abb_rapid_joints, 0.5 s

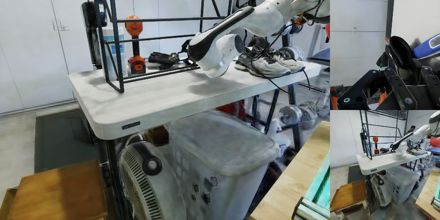R joints 130 -67 -126 -112 0 234 -144, 769 -109 64, 96 -9 -27, -27 -3 -96, 36. Camera 57 636 255, 67 -60 -44, -67 -74 -1
MoveAbsJ [129.5,-67.4,-126.0,-112.5,0.1,234.4,-143.9], vmax, fine, tool0;
g_MoveTo 35.6;

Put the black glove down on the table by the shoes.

MoveAbsJ [131.3,-67.1,-127.6,-111.2,0.5,236.2,-144.4], vmax, fine, tool0;
g_MoveTo 35.4;
